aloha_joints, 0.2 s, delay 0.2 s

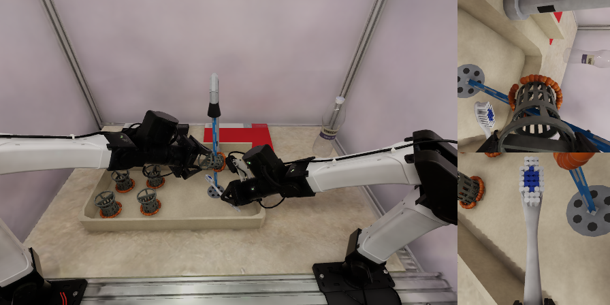R joints 55 83 43 -4 -7 33, 207 -70 102, 31 67 -68, 51 -72 -47, 13. L joints -53 97 70 -8 5 -86, 287 -4 182, 43 -70 -57, 29 -49 82, 58. Camera -199 -35 638, 75 -7 -66, -7 -100 2
[-0.923, 1.694, 1.216, -0.133, 0.080, -1.504, 0.64, 0.955, 1.443, 0.755, -0.071, -0.127, 0.570, 0.14]

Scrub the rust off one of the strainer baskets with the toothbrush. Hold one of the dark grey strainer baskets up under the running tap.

[-0.920, 1.705, 1.224, -0.148, 0.090, -1.500, 0.19, 0.933, 1.469, 0.788, -0.057, -0.154, 0.533, 0.00]
